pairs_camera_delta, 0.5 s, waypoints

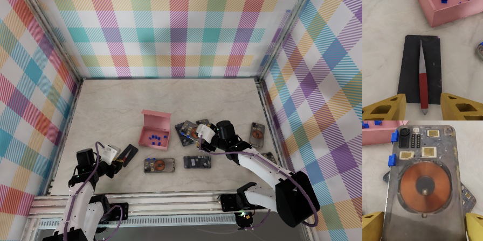R 107 77 950, -52 -14 85, 48 -86 16, 72. L -300 186 930, 33 -15 93, 87 43 -24, 31. Camera 965, 2 -52 -86

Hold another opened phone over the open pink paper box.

R: position x=-65 y=+27 z=-35 rotation rx=+7.9 ry=-7.0 rz=-11.0 grip=-18 | L: rotation rx=+0.0 ry=+0.1 rz=+0.0 grip=+1
